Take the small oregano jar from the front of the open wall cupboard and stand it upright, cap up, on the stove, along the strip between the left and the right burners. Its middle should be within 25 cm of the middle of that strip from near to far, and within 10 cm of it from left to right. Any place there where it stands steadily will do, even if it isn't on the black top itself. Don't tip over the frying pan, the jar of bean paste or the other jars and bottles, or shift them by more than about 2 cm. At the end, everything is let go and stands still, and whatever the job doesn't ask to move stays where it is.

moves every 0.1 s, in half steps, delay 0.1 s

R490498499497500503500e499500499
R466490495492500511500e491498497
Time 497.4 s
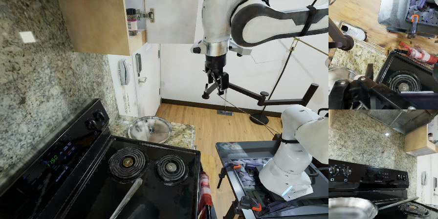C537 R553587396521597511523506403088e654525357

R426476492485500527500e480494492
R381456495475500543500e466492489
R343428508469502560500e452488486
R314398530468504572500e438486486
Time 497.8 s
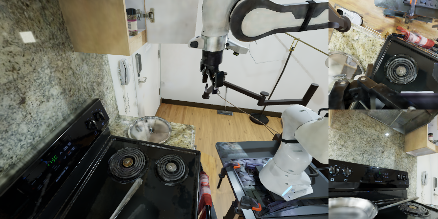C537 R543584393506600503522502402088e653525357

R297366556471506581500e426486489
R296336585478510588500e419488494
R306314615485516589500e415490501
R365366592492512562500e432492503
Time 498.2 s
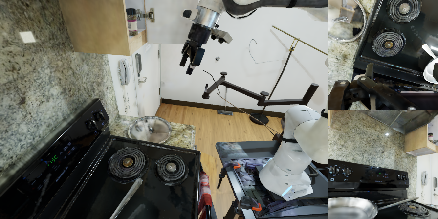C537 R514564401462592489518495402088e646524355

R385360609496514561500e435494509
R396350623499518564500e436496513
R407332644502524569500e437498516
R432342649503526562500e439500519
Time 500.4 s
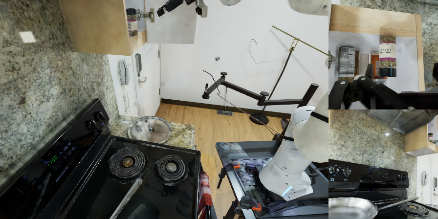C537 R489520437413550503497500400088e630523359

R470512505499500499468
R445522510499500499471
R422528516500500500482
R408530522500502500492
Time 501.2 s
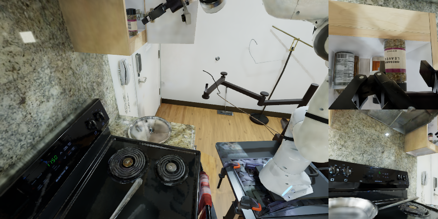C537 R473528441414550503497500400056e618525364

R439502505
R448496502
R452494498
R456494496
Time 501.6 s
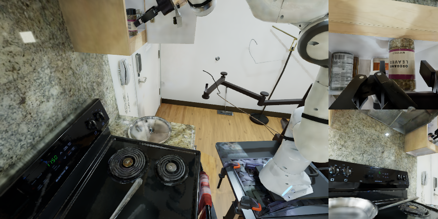C537 R465530443414550503497501400056e611528368

R456496496
R466496495
R476496493
R484496493
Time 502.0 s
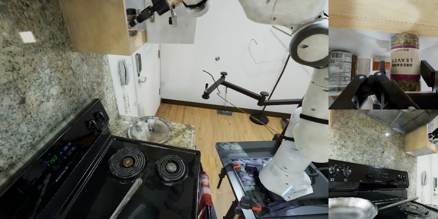C537 R461530443413550503498501400056e607529369

R490494493
R491494492
R493496490
R494498492
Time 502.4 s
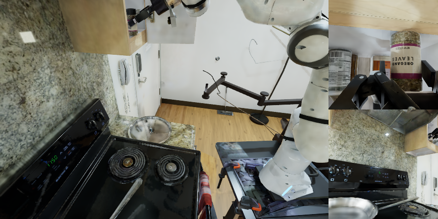C537 R460529443413549503497501400056e606530370

R497502497
hold
R503502506
R503502506
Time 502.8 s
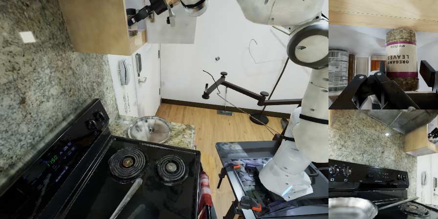C537 R459529442413549502497499400056e606530369

hold
hold
hold
hold
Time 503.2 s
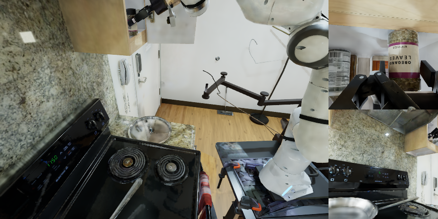C537 R459529442413550503496500400056e606530370

R500500500500500500460
R500500500500500500460
R500498500500500500460
R500498500500500500460
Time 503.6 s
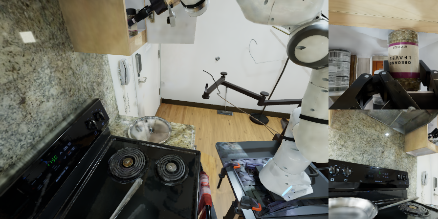C537 R459529442413550503496500400045e606530370

R500498500500500500460
R500498500500500500460
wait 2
R507486499
R516476498
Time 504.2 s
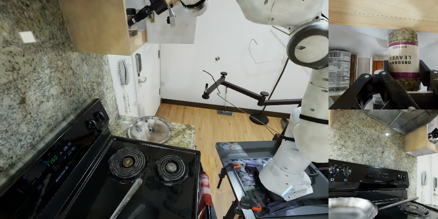C537 R459529442413550503496500400045e606530370

R540476494
R562480488
R596490477
R624500465
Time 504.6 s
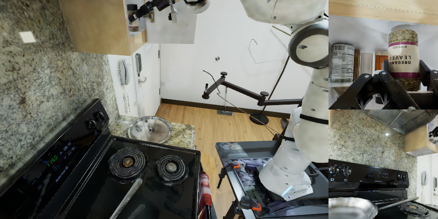C537 R462525443413549505495501400045e608529369

R642512449499494496490
R652524436499494496490
R636552407501482496490
R618576383501474496490
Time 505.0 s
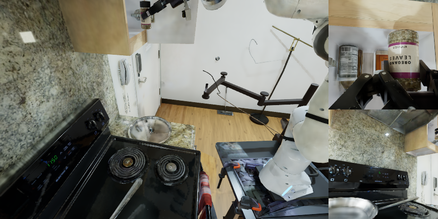C537 R477523441413549505494499400045e620525363

R588604354501462496490
R564620330500454500490
R551626317500450500490
R546626316500450503490
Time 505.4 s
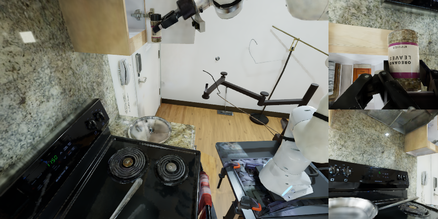C537 R487535424414551492509500400045e635523357

R548622317500450503490
R548616320501450504490
R549612321501450504490
R549610324500450506490
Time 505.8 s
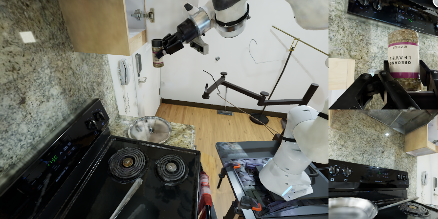C537 R489553400419552473531499405045e642523354

R549610327500450506490
R548610331499450507490
R545612337499450507490
R544614341499452507490
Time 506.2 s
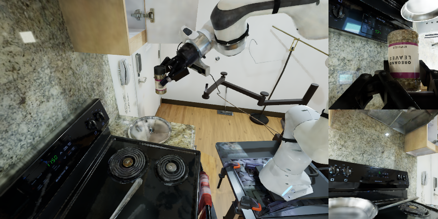C537 R492571376428552455552498415045e646524354

R544618350499452507490
R540624357499452507490
R536632367499454507490
R529636374497458509490
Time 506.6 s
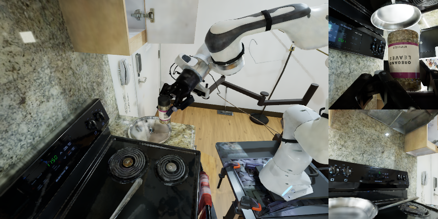C537 R497590355441553439571498429045e644523356

R526642382497464509490
R524646389496470507490
R523650397497474506490
R522654404497476506490
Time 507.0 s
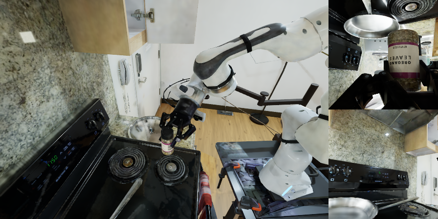C537 R500612338452552429582498443045e633523357

R519658412499478507490
R516662418499478507490
R515660428499478507490
R512656433497480509490
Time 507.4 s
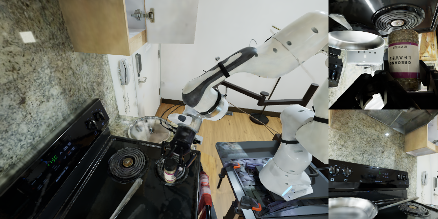C537 R503637325461552425588498453045e616525356

R504632445496482507490
R497612452494484509490
R493580462494488509490
R491554469494492509490
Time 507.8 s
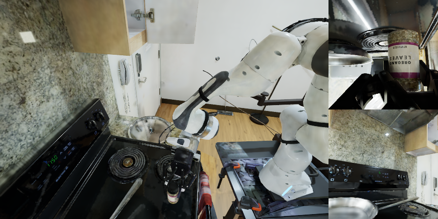C537 R505659317468553421592497461045e599530354

R490524479496496510490
R493500485496498510490
R494486489496500510490
R497480489494502509490
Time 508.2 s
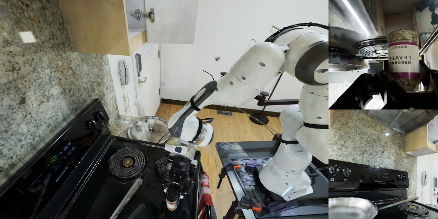C537 R504666315471553420593497464045e591534353

R498482490494502509490
R501482490496500507490
R504486493496500507490
R506488494
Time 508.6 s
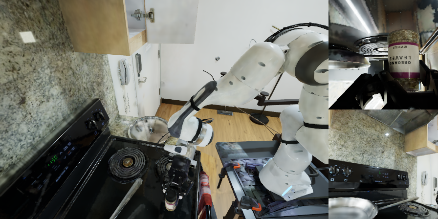C537 R503665314469551420593499464045e591534353

R507490499
R509492503
R507492504
R504494504
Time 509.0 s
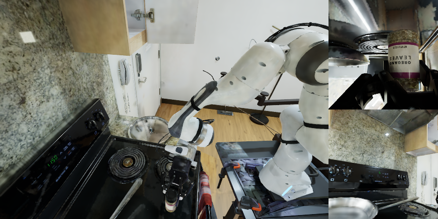C537 R504664314468550419593500464045e592534353

R503496503
hold
hold
hold
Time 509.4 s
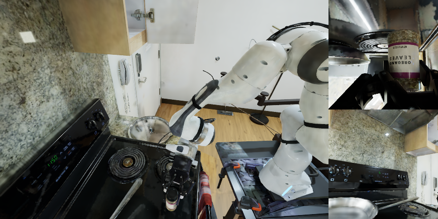C537 R504664314468550419593500463045e593534353

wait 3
R499518501
R499534501
R499556501
R497574500
R494576500
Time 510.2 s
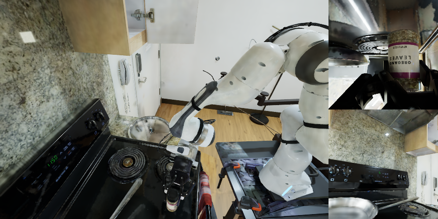C537 R505666314468550419593501463045e591535353

R490570499
R484554499
R482542499
R482534499
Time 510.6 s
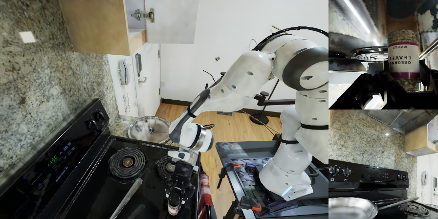C537 R507675314468550419593500463045e585538354

R483530500
R483524500
R486520500
R486516500
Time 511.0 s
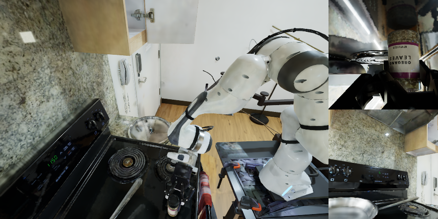C537 R506677314468550419593500464045e583540354

R486514500
R486514500
R486514500
R489514500
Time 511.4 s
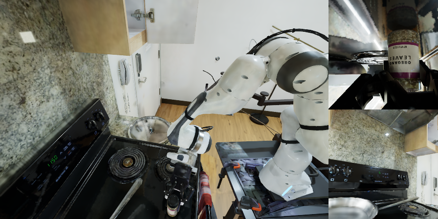C537 R505677314468550419593500463045e583541354

R493510499
R497506500
hold
hold
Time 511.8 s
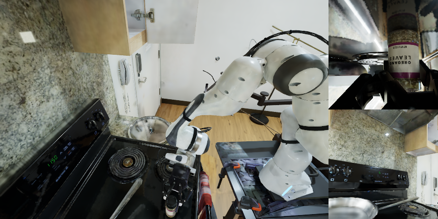C537 R504678314468549419593500463045e581542354

R501504501
R501502501
R501502501
R501502501
R501502501
R501502501
R501502501
R501502501
R501502501501500499540
R501502501501500499540
R501502501501500499540
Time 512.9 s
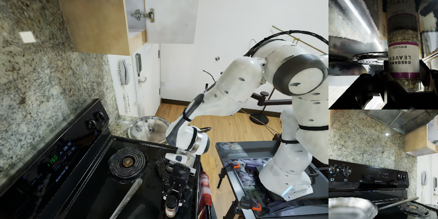C537 R504678314468549419593500463049e581542354

R501500501501500499535
R506488517501500499526
R512478531500500500516
R520462551500500500507
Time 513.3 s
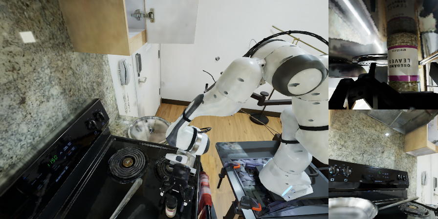C537 R504679315468550419593500463084e581542354

R529446565
R536420569
R542398566
R543382556
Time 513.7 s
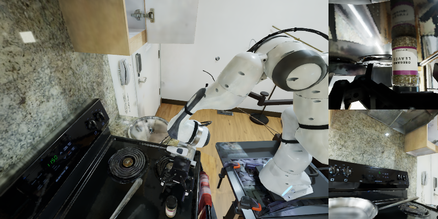C537 R506676325468552421593502463088e585539357

R544374549494500497500
R541388532494500497500
R538406521494498497500
R534436505493498496500
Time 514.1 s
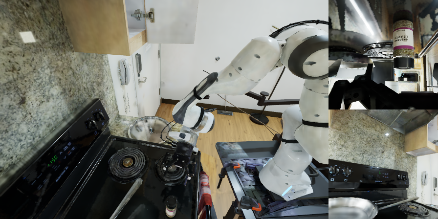C537 R508663334467552421593503463088e595533359

R530458495493498496500
R527474493493498496500
R523480491493498496500
R521478493493498496500
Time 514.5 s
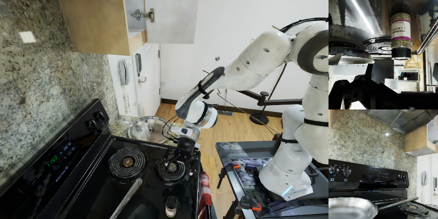C537 R510659335467552421593503463088e600530359

R518478493493498496500
R516480496494500497500
R510484498
R507488499
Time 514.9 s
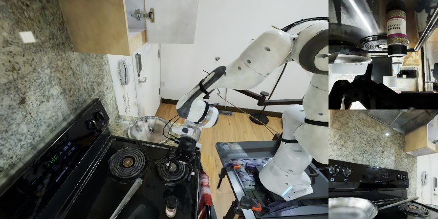C537 R511657334468550420593500463088e601530359

R503494497
hold
hold
R497504500
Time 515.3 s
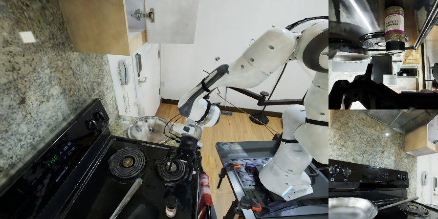C537 R512656334468550419593500463088e603529359

R497504500
R497504500
R497504500
R497504500
R497504500
R497504500
R497504500
R497504500
R497504500
R497504500
R497504500
R497504500
R496502501
R496502501
hold
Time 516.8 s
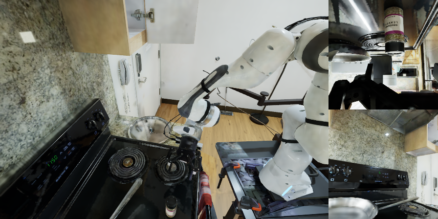C537 R512656334468550419593499463088e602529359

hold
hold
hold
hold
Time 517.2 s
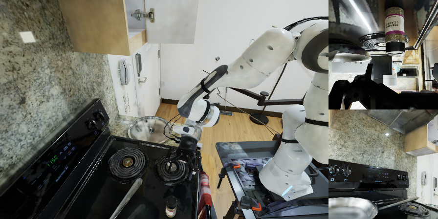C537 R512656334468550419593499463088e602529359

done
